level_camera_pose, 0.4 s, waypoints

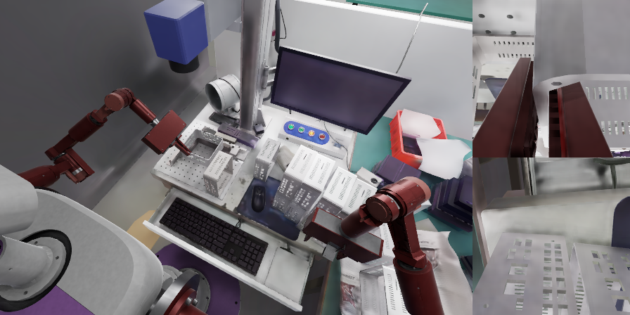R 260 662 147, -2 100 0, -87 -2 50, 92. L -201 682 514, 63 71 -30, 42 1 91, 3. Camera 789, 0 81 58, 100 0 0
R565666287498600500413498550092 L450671378563571470542501591003

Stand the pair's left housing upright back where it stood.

L459657395566572479562464570000
